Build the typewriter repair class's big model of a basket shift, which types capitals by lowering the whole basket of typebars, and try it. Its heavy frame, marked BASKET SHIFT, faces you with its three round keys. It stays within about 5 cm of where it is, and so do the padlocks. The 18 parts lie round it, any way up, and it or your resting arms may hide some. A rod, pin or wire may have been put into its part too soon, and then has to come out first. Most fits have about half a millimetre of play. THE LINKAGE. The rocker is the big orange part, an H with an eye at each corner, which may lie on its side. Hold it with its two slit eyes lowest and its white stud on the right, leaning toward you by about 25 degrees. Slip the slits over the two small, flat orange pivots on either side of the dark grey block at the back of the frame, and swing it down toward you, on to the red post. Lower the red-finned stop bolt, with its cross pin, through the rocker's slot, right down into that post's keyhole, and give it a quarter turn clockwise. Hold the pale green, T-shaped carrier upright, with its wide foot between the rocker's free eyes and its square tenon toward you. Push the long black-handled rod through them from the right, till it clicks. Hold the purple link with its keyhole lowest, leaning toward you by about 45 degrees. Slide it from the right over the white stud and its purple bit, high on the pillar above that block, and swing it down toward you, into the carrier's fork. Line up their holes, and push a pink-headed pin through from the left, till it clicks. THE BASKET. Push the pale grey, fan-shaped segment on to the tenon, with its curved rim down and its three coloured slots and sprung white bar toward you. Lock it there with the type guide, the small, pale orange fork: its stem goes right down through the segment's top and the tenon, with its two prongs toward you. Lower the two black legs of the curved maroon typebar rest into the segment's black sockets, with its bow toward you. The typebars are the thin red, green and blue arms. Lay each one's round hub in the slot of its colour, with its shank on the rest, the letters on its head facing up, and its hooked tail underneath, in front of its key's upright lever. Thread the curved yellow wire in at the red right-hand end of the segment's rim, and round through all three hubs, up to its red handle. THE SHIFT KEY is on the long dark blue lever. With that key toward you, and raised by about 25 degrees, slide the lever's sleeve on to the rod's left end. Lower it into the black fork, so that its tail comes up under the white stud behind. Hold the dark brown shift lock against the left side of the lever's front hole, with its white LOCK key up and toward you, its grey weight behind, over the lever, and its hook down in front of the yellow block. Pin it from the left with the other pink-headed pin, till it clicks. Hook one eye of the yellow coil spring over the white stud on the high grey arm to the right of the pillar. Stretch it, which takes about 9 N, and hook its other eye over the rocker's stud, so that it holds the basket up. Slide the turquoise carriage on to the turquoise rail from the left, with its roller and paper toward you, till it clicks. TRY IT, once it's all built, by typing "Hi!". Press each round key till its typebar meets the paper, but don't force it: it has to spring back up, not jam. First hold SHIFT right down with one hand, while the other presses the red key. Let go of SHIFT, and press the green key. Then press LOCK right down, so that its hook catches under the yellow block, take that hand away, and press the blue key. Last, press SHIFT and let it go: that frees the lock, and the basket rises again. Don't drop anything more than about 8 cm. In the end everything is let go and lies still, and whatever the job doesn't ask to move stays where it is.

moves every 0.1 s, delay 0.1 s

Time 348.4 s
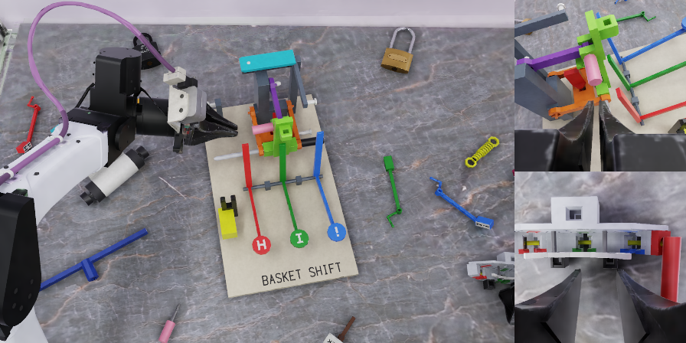C565 R602714293496570572599512493033 L487678349598521504500520402004

R511503507499504495500
R510501505499503495500
R510500503499503495500
R509500502499503496500
R509500501499503496500
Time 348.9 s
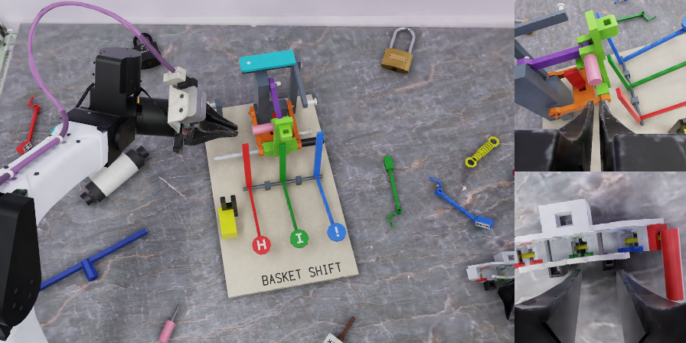C565 R603715294497570572599511493033 L487678349598521504500520402004

R509500501499503496500
R508500501499503497500
R505500501499502498500
R503500501
hold
